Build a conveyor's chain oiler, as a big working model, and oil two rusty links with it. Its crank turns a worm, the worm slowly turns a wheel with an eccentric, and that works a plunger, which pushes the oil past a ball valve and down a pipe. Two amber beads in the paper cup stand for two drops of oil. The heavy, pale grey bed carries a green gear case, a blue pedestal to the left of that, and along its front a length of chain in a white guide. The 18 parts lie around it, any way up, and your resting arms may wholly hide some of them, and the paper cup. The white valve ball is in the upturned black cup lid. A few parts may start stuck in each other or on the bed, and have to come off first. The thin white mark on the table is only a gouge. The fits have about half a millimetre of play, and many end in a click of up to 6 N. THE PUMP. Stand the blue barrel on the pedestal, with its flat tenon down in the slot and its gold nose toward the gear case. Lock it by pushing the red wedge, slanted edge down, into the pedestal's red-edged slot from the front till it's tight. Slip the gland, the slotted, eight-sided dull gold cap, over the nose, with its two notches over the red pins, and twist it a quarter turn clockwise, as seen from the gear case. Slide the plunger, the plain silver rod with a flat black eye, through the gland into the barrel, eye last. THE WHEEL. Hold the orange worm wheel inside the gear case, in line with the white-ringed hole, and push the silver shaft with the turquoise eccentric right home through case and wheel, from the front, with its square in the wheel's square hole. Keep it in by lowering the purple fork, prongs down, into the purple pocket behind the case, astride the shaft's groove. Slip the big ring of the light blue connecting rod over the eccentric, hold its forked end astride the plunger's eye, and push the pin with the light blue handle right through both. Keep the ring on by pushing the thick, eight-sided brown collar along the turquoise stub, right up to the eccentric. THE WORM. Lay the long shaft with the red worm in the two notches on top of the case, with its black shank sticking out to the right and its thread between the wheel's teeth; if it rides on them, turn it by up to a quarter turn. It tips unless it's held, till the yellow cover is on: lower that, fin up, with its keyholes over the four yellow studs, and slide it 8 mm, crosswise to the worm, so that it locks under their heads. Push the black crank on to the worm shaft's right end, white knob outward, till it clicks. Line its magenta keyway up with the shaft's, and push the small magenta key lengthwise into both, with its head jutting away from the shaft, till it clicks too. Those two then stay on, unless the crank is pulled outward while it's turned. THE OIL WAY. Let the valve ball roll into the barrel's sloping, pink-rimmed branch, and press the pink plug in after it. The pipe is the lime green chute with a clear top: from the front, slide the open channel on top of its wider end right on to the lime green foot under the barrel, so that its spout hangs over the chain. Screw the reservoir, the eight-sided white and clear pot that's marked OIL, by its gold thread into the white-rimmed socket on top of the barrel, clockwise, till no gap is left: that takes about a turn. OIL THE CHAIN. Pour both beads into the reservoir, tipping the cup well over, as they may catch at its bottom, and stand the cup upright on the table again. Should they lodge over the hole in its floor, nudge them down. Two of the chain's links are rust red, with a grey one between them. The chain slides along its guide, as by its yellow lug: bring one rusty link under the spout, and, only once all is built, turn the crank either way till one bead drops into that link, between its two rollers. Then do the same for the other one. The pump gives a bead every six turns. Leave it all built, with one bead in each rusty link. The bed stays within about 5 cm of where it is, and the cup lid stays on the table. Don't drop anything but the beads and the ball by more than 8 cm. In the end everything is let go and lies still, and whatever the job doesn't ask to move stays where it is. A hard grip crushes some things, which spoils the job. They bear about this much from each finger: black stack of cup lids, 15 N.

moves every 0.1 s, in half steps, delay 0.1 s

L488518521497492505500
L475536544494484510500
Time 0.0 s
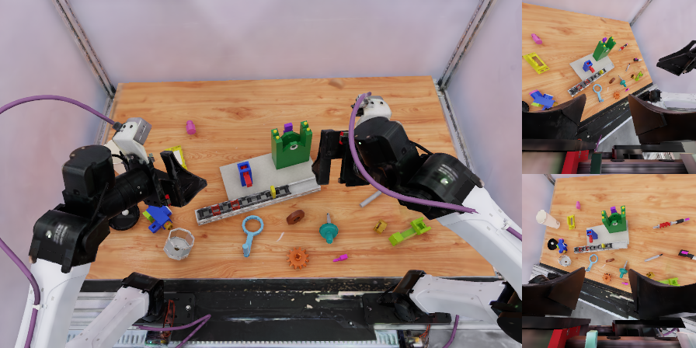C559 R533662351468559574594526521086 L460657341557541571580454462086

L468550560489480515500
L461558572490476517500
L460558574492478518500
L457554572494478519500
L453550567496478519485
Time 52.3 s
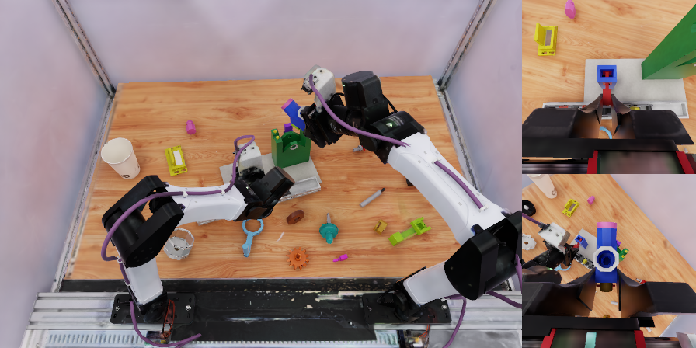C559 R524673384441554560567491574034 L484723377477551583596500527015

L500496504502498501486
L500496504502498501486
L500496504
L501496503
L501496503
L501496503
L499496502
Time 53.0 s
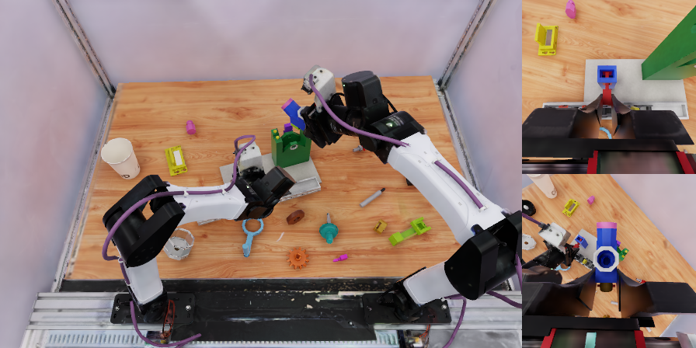C559 R524673384441554560567491574034 L484723377476551583596500528015

L499496502
L501496503
L501496503
L499496502
L499496502
L501496503
hold
L501496503
L507504492498504499490
L513512482493508501490
L516518475488510500490
L519524470486512501490
L519528467484514500490
L520532461481516501490
L519528462482514499490
L517526461484512500490
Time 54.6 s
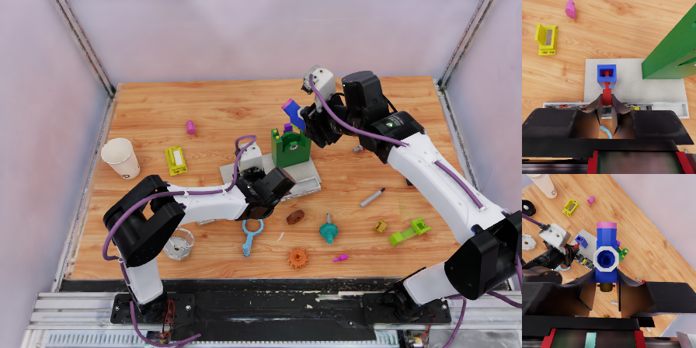C559 R524673384441554560567491574034 L484723376476551582596501528015

L513516468491506500490
L509504473498500499490
L508504477
L506504481
L507506483
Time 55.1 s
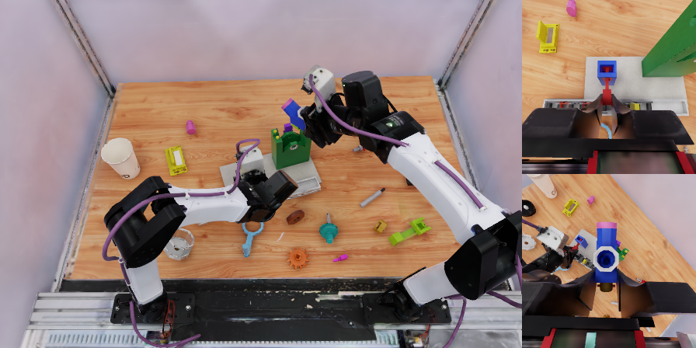C559 R524673384441554560567491574034 L485724375475551583596500529015

L506506485
L506506485496504500490
L504506484496504500490
L506506485496504500490
L504506489496504500490
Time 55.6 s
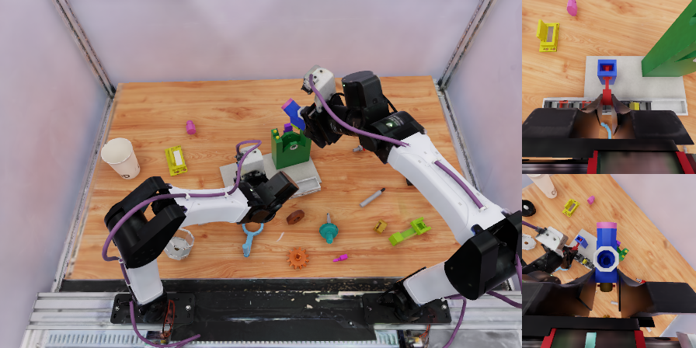C559 R524673384441554560567491574034 L485724374475551583596500529015

L502504492
L503504495
L502504497
L502502497
L502504497
L502504497
L502502497
hold
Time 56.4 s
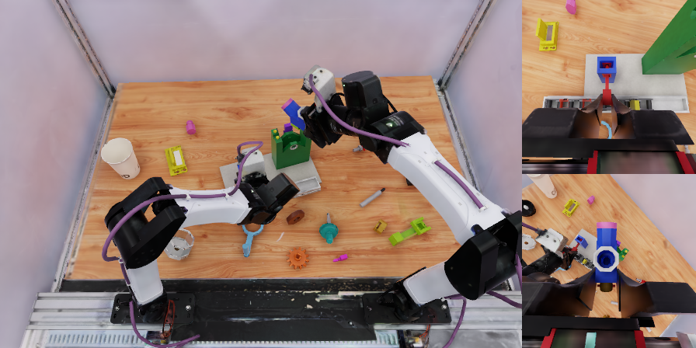C559 R524673384441554560567491574034 L485724373476551582596501528015

hold
hold
hold
hold
hold
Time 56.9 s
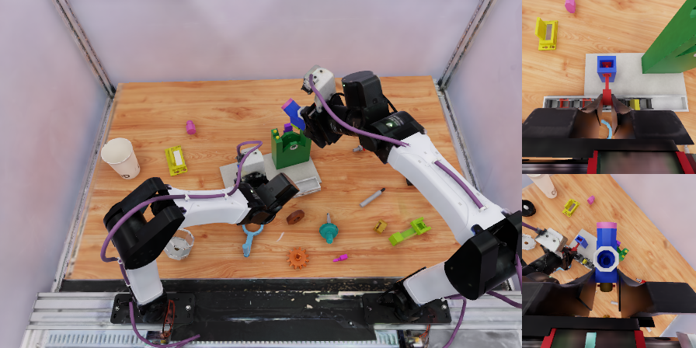C559 R524673384441554560567491574034 L485724373476552582596501527015

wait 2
R476506502498484496490 L503500490
R450514506495470493490 L506498481503500499490
R431524509494456490490 L507498472
R418530511493448489490 L509496464504498500490
R413536499493442492490 L497486448
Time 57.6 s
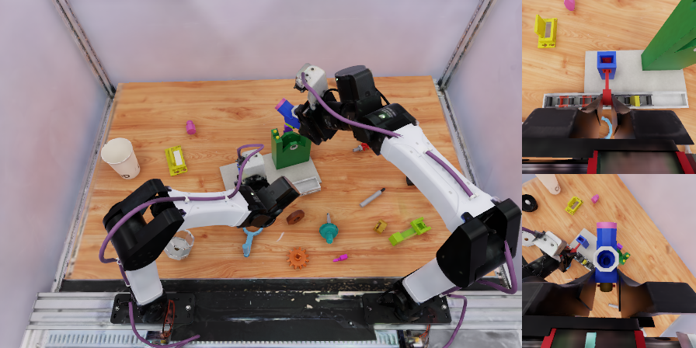C559 R519675387437556554559490580034 L486724370477552582596500527015

R410532493492438493490 L483476433504494500490
R410532488493438496490 L453466430505492503490
R409534486494436499490 L428462432506490506490
R433528480494452499490 L432472457506490510490
R434532474493450501490 L447484479505490512490
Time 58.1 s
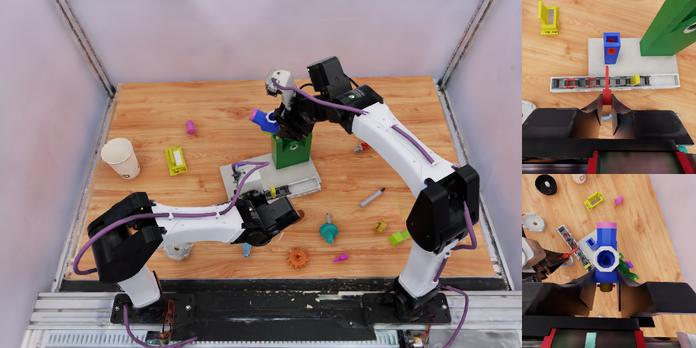C559 R506682390427561531532491594034 L485720357482554582597495525015

R432534473492448502490 L467494497507492513490
R417538476493442508490 L473500503507494513490
R410554472490438510490 L476500505507494513490
R413566462487438511490 L478498506507494513490
R420562459486440513490 L481498505506496510490
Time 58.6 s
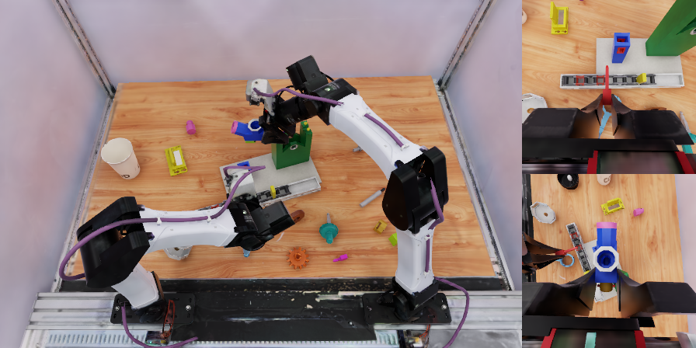C559 R494690390421561509507493600034 L482719355479553582596496527015

R439542458489452512490 L486500504504496509490
R450534458490460513490 L494502503
R459526459490466513490 L497504501
R462524462490470513490
R464528466489474512490 L504498500
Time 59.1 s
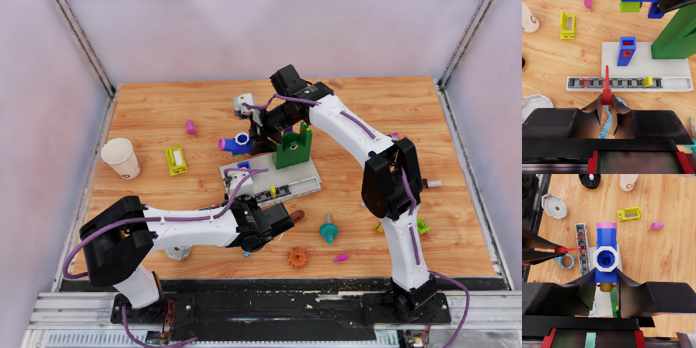C559 R486699388419557491486495599034 L479719356475550583596501529015

R469528466488476509490 L506496501
R472522468488478509490 L506496501
R472516468490480510490 L506496501
R475512467488482509490 L506496501
R479514468489484507490 L506496501
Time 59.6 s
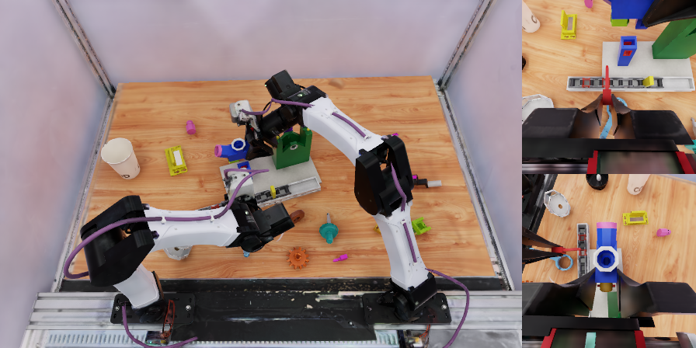C559 R483704388418555484478496598034 L479719356474550583596501529015

R480518470489486507490 L506496501
R482516471490488506490 L506496501
R483514472490490506490 L506496501
R484514471488490505490 L506496501
R487516470486490504490 L504498500
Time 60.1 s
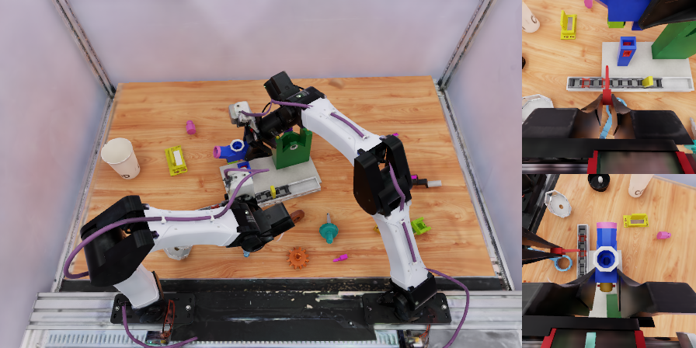C559 R482705388417554483477494597034 L479719356475550583596501529015

R488516468486490504490
R488516468486490504490
R489518471487490502490
R493518475488492500490
R500514484492496498490
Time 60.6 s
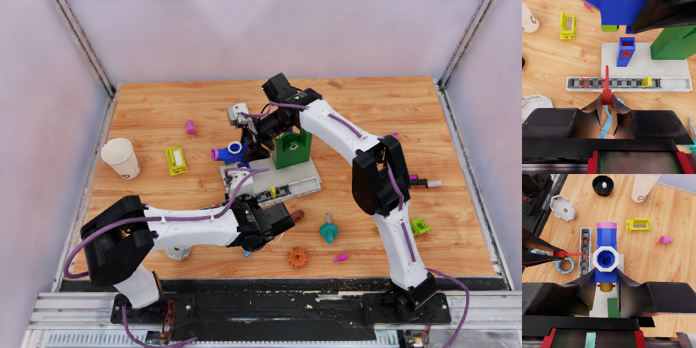C559 R480705385417551479473496596034 L479719356475550583596500529015

R504506493
R505496498
R504494500
R503494502
R503494502
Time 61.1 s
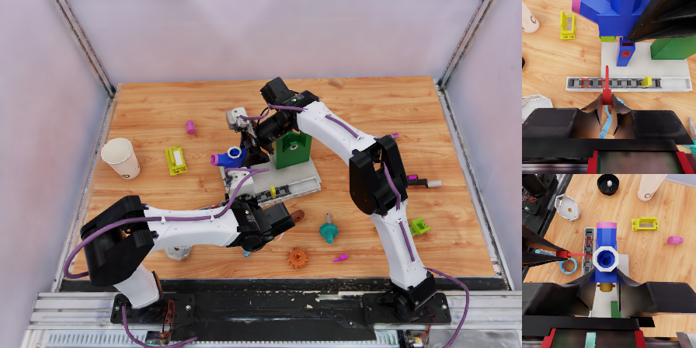C559 R480707383418551476472500596034 L479719356475550583596500529015

R502494504
R502494504
R502494504
R502494504
R501494503
R501494503
R503498506
R507504508
R509508512
R507508508
R505506507
R505508507
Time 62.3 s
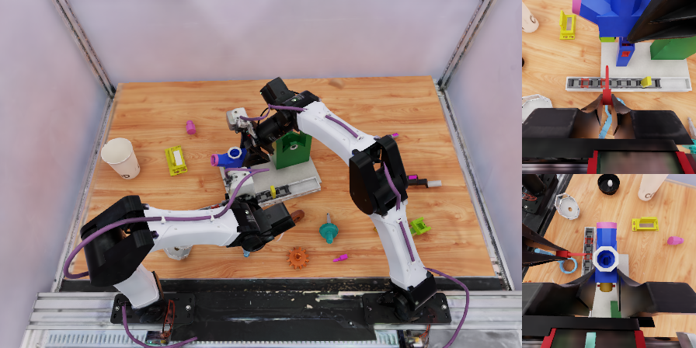C559 R480708383418552476471499596034 L479719356475550583596500529015

R505506507
R505506507
R505506507
R503506506
R502504505
R500504504
hold
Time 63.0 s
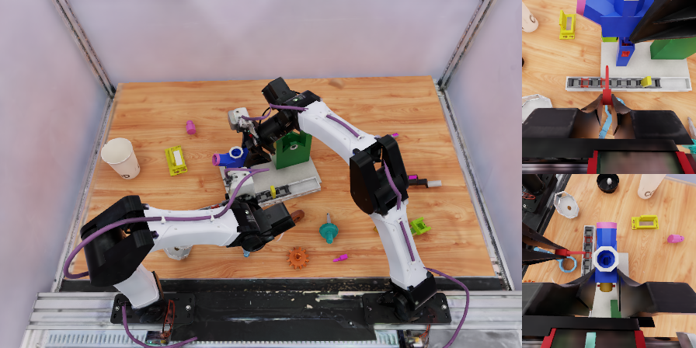C559 R481708384418552476472499596034 L480719356475550583596500529015

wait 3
R497506501
R497510501
R498514499
R498518499
R499522497
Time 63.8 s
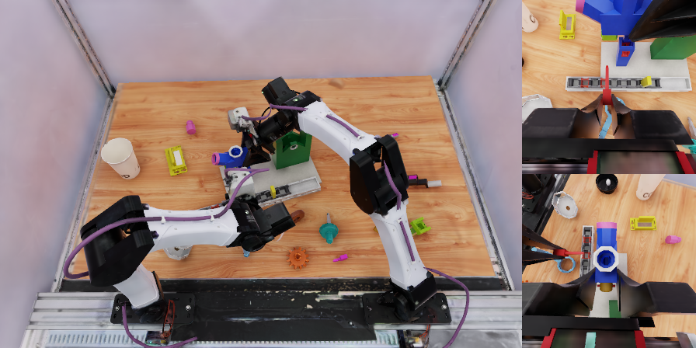C559 R480708384417551477472498596034 L480719356475550583596500529015

R498520499
R498520499
R498522499
R499520497
R499518497
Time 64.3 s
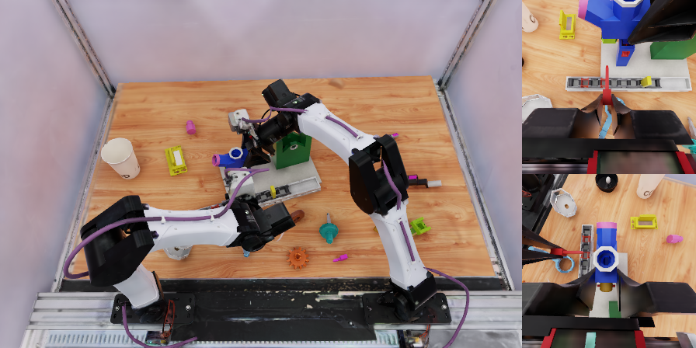C559 R480710384417551477472498596034 L480719356475550583596500529015

R498516499
R498514499
R498514499
R498514499
R500514500
R500512500
R500510500
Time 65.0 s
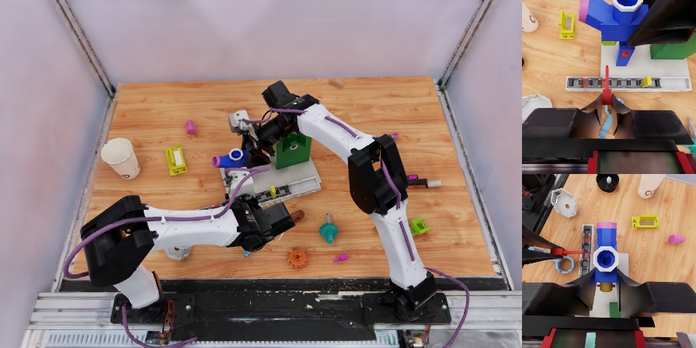C559 R480711384417551476471499596034 L480719356475550583596500529015

R500506500
hold
R503494502
R502494504
R503494502
R502494501
R502494501
R502494501
R502494501
R502494501
R502502501
R502510501
R502510501
R502514501
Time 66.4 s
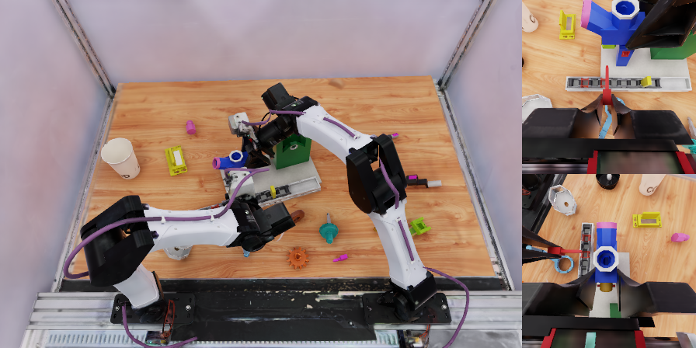C559 R480713384418551476471499596034 L480719356475550583596500529015

R500514500
R500514500
R498518499
R498520499502500497490
R499520497
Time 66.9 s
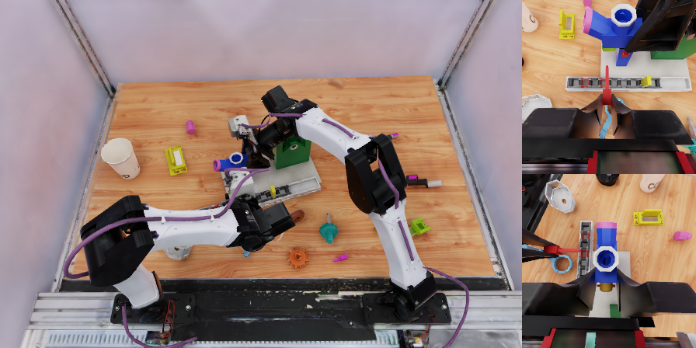C559 R480715384418552476472499596034 L480719356475550583596500529015

R500514500
R503514502
R502512501
R502512501
R500512500
R502510501
R501510498
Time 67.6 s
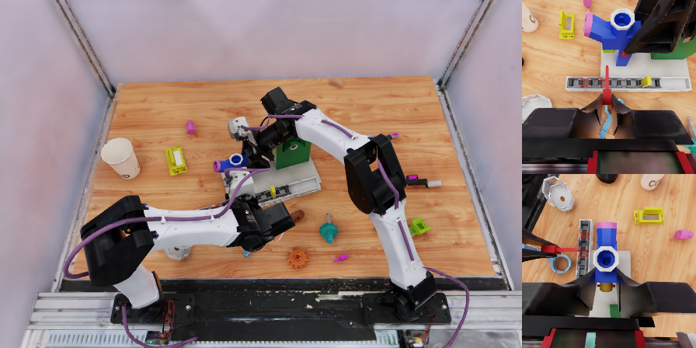C559 R480716384418553477472499596034 L480719356475550583596500529015

R501508498
R501508498
R502508501
R502508501
R502508501
R501508498
R501508498
R501508498
R502506501
R502506501
R502506501
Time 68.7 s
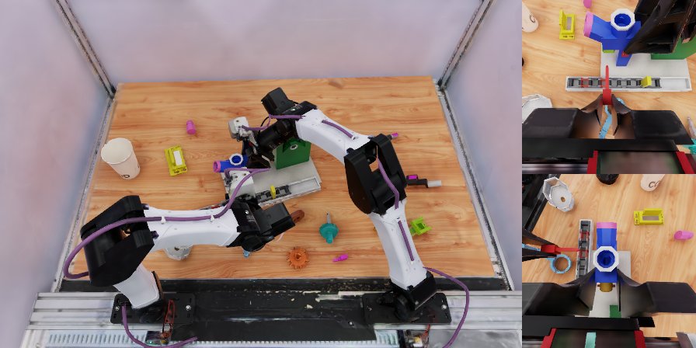C559 R480716384418552476472499596034 L480719356475550583596500529015

R502506501
R502506501
R502506501
R501504498
R499500497500500500490
R499500497500500500514
R499500497500500500514
R499500497498500499513
R493488496
R490480494498496508500
R490478494498496508500
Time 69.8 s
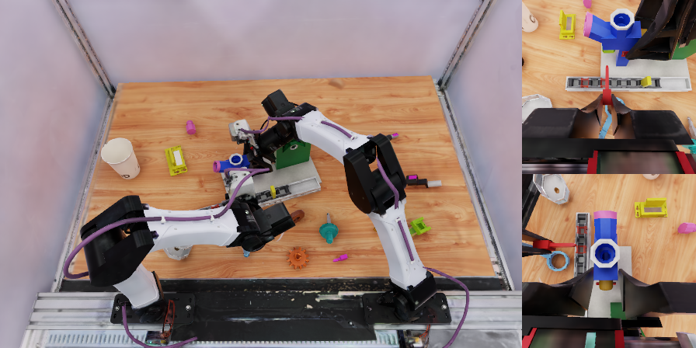C559 R481720385420556479473499596047 L480719356475550583596500529015

R490478494498496508500
R495464497498496508500
R500450500500498509500
R510426503501498507500
R520408502
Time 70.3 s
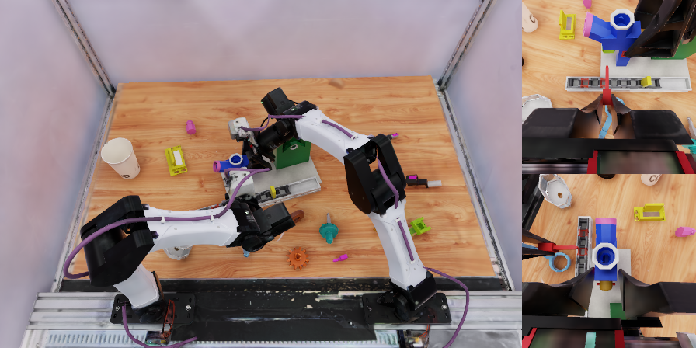C559 R481717384419554477472499596047 L480719356475550583596500529015

R518414501
R516434500
R515462494
R511470493
R506466497
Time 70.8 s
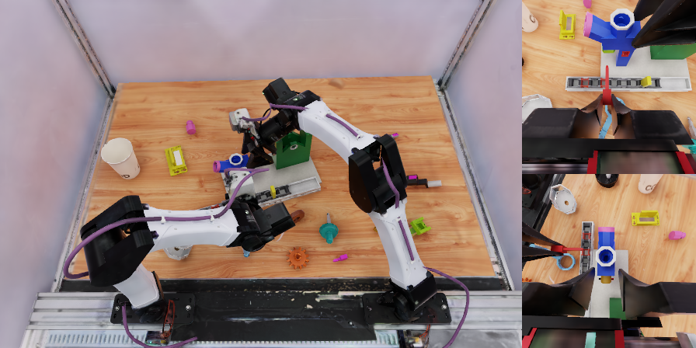C559 R482710385419554476472500596047 L480719356475550583596500529015

R505466498
R504466500
R503466502504500505500
R502472504504500505500
R498482503
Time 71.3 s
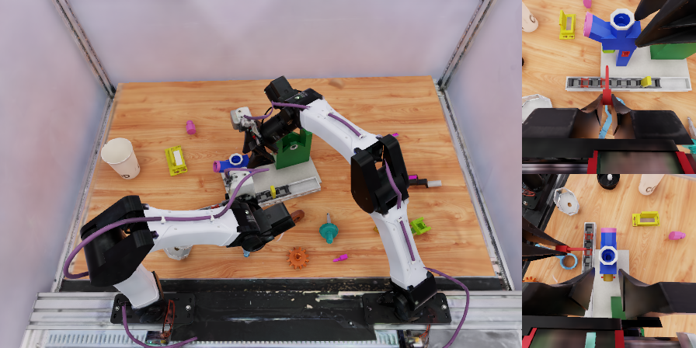C559 R483707384419553476472500596047 L480719356475550583596500529015

R499498502
R500508500
R500510500
R500510500
R500510500
R500510500
R500510500
R500508500
R500508500
R500508500
R519488511504506500500 L513506510497500498490
R538470522508512502500 L526514519494500499490
R557450530512516502500 L537520528492500498490
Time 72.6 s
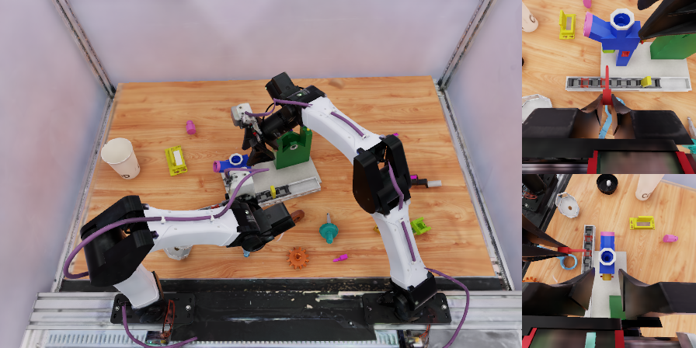C559 R483705385418552477472498596047 L480719356475551583596500529015

R571432533518520505500 L546524540492500498490
R574420532522522506500 L548522550493500496490
R570426526522522506500 L545516555495502497490
R570434523521522503539 L536508546
R572444522520522502539 L527502538
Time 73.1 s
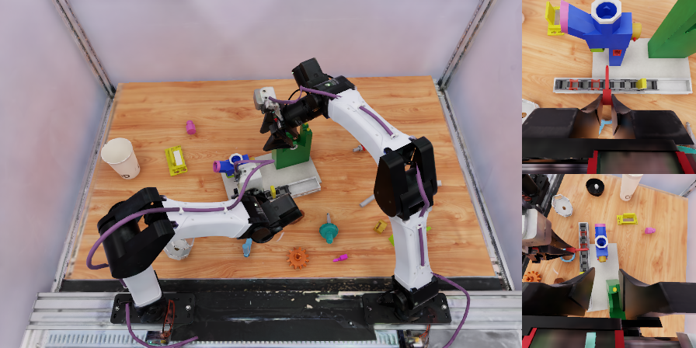C559 R496692390413549491483488598051 L485723361475554580596501529015

R575450522516524500529 L520500530
R580452517516526500500 L517498526
R583452512515528502500 L516498521
R581454507513528501500 L517498519
R583454503513528501500 L516498516
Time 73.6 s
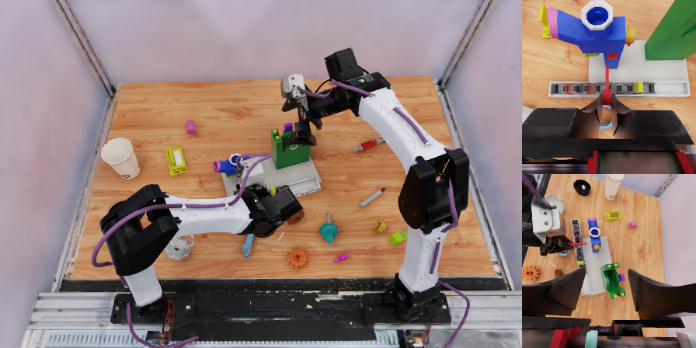C559 R510682392412547506495479598085 L486724363476555580596501528015

R582456501512528502500 L516498516
R583464496511528501500 L513500514
R585470488510530503500 L507500508
R585472484509530505500 L502500504
R583478478506530506500
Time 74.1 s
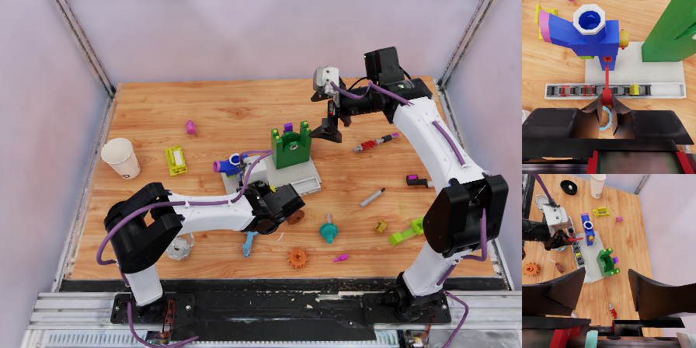C559 R526672390412543522510471595085 L487724365477555580596501528015

R583480476505530507500
R579486469504530509500
R574492462501528510500
R569500454500528512500
R565506450498526515500
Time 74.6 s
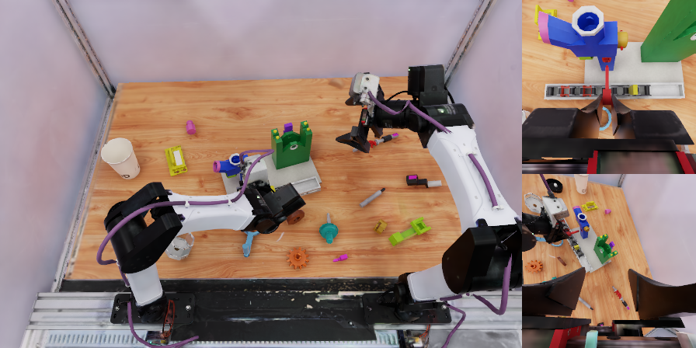C559 R543668383417538540528468590085 L488723365477555580596500527015

R561514445496526516500
R556524442492526518500
R548532440491524520500
R542540439489524524500
R533550438485522526500
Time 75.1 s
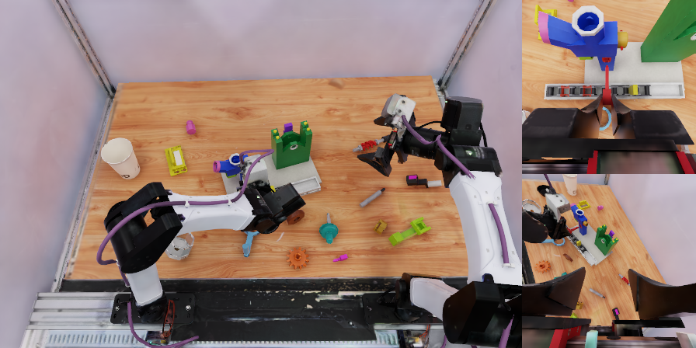C559 R555670370422532553546472584085 L488723365477555580596500527015

R526554441485520526500
R519556446484516525500
R512544463485512522500
R506540473486508520500
R503540479487506518500
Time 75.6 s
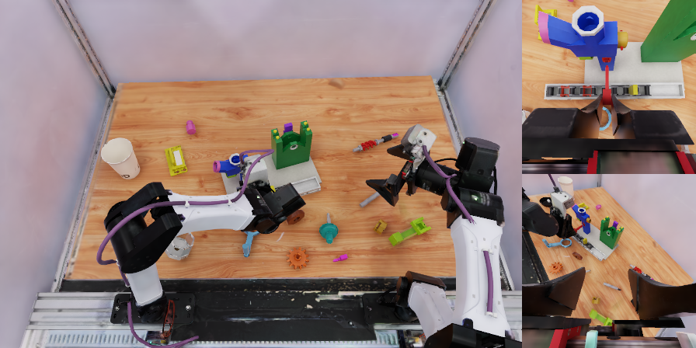C559 R560678358425525561559485579085 L488723365477555580596500527015

R502542480487508518500
R503538483488508516500
R501530487489506515500
R503528490490504513500
R504530493490504510500
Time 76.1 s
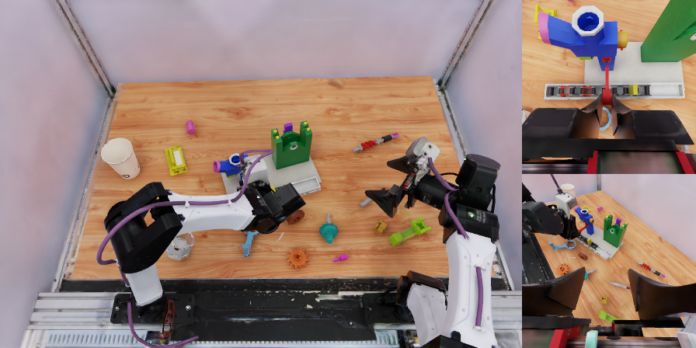C559 R560682354425522563562492578085 L488723365477555580596500527015

R503532490490504510500
R503530490490504510500
R502528492491504508500
R502524497491504508500
R501522498492502507500
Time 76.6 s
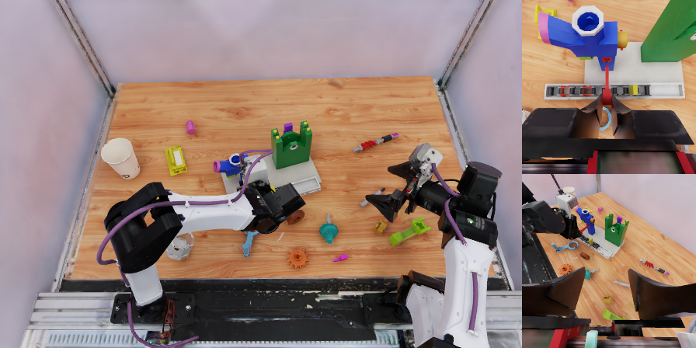C559 R561684352425520563564495577085 L488723365477555580596500527015

R502520501493502505500
R502520504493502505500
R501520503494502503500
R501516503494504503500
R502508501
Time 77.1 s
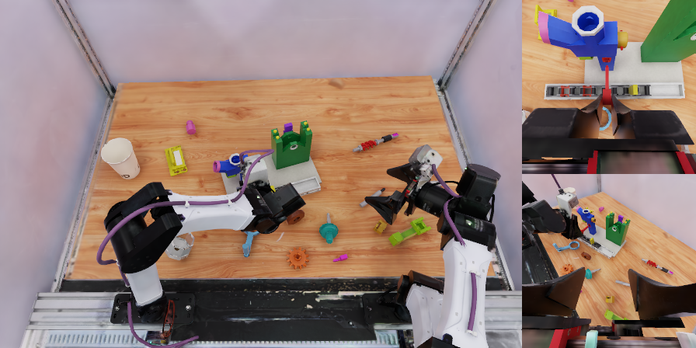C559 R560686352425520563564498577085 L488723365477555580596500527015

R502502504
R504502505
R502502504
R503502502
R502502501
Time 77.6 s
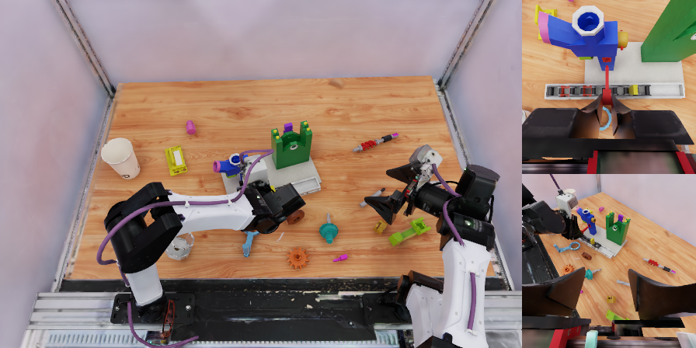C559 R560686352425520563565500576085 L488723365477555580596500527015

R503504502
hold
hold
hold
hold
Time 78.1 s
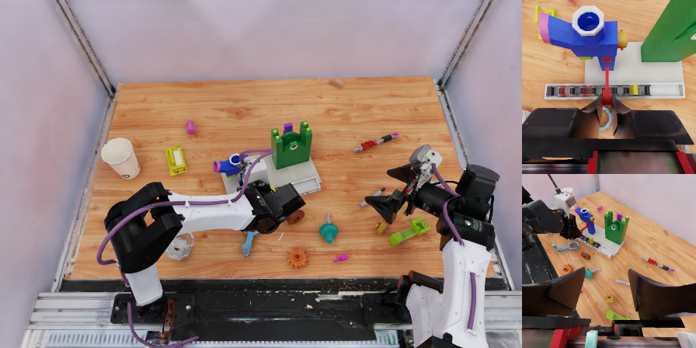C559 R561687352426520564565500576085 L488723365477555580596500527015

L497500505
L496498511
L494496515500498500490
L498496512
L502496508
L507496504
L507496504
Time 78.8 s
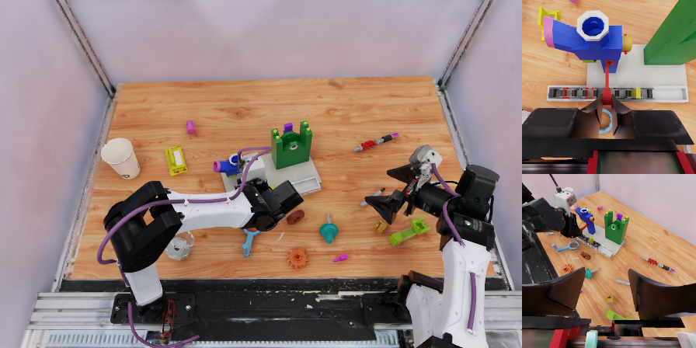C559 R561687352426520564565500576085 L486723367475555580596501529015

L507496504
L507496504
L507496504
L507496504
L507498504
L505498503
L503500502
